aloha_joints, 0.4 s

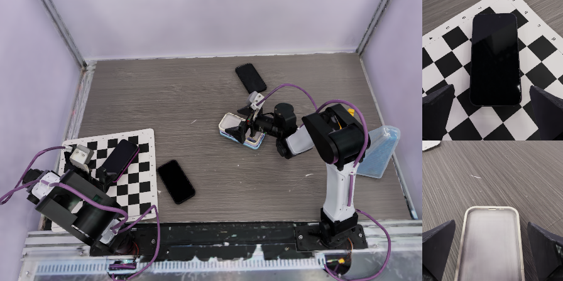R joints 21 115 41 64 -38 -6, 388 -44 63, 49 86 -13, 87 -50 -1, 89. L joints 58 74 31 -40 67 83, 220 387 72, 80 -45 -39, -50 -87 -3, 89. Camera -202 12 948, 50 3 -86, -2 -100 -4
[1.010, 1.283, 0.542, -0.697, 1.169, 1.455, 0.99, 0.368, 2.008, 0.714, 1.121, -0.671, -0.105, 0.99]

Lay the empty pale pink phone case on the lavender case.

[1.118, 1.246, 0.816, -1.295, 1.162, 1.730, 1.00, 0.345, 1.785, 0.703, 0.900, -0.694, -0.106, 1.00]
